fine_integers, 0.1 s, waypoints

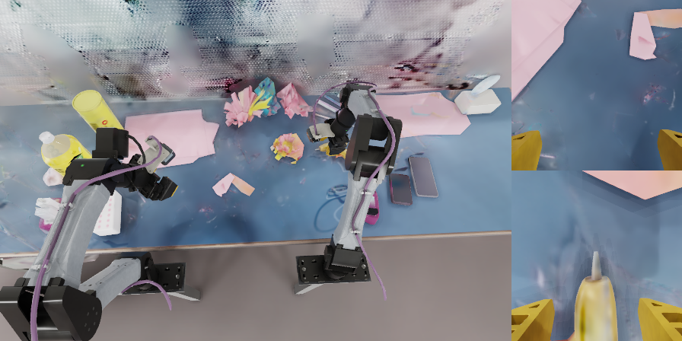R 414 -314 28, -5 25 -97, 98 21 0, 53. L 241 206 168, 38 -35 -86, -67 -74 1, 74. Camera -115 -34 851, 47 -3 -88, -5 -100 0
41427,-31356,2755,-18422,-22785,-2440,5254,24053,20613,16766,26557,-10284,7333,7409

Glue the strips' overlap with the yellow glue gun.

41257,-31342,2274,-18449,-22838,-2432,5118,24075,20642,16758,26557,-10284,7333,7484
